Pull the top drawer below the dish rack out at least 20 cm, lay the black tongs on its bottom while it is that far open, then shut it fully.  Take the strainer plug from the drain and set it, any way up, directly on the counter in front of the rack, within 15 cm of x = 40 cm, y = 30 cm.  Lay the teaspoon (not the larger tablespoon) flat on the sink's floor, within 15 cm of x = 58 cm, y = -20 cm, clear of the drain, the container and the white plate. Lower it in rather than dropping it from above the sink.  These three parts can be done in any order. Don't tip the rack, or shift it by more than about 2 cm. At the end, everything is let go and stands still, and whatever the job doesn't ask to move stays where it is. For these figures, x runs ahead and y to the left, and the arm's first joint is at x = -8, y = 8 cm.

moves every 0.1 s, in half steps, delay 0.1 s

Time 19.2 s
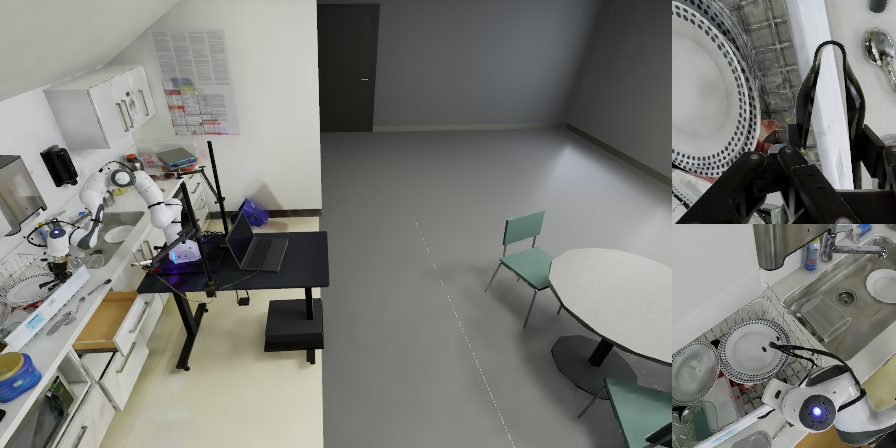C534 R121845617466594501589533469046e194728707

R655492506504488499490
R649500505504486499490
R641522504504484499490
R631540501504482499490
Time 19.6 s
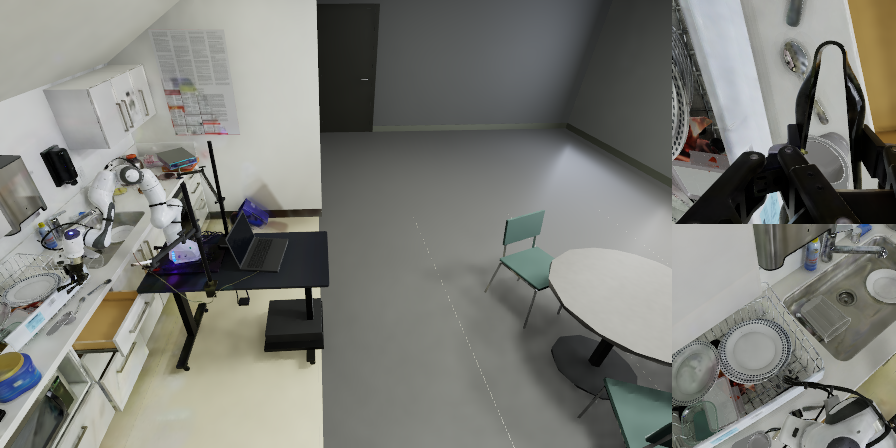C534 R146847613470595500593529477046e204723705

R614570497503480498490
R602592491502482496490
R576618483501482494490
R557642478498482491490
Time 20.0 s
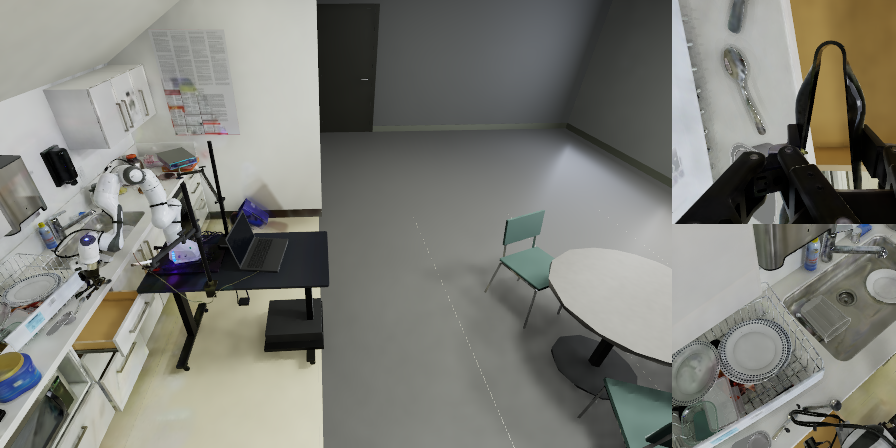C534 R163858612471596502595529490046e203724701

R535660477497484487490
R520670474496486485490
R506674469496486485490
R498674466496486488490
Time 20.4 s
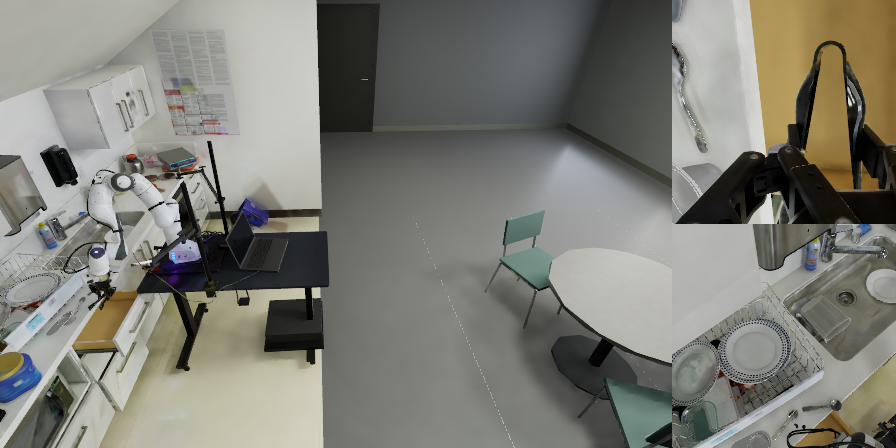C534 R169880611476597502597524500046e189736694

R495674468495490491490
R495672468495492491490
R496664472493496495490
R493658475493498498490
